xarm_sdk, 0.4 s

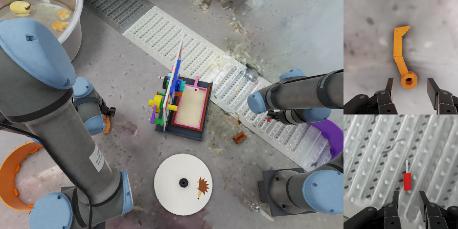R 316 -454 72, 24 -10 -97, -37 -93 0, 28. L 396 346 36, 2 0 -100, 16 99 0, 46. Camera 43 84 973, 34 -6 -94, -8 -100 3
right.set_servo_cartesian([316.3, -454.5, 71.9, -180.0, -15.2, -21.7])
right.set_gripper_position(276)
left.set_servo_cartesian([396.3, 345.8, 35.7, -179.9, 1.2, 171.1])
left.set_gripper_position(450)

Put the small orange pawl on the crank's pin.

right.set_servo_cartesian([316.3, -454.5, 72.0, -180.0, -15.2, -21.7])
right.set_gripper_position(277)
left.set_servo_cartesian([397.7, 345.3, 20.5, -180.0, 1.2, 170.8])
left.set_gripper_position(445)
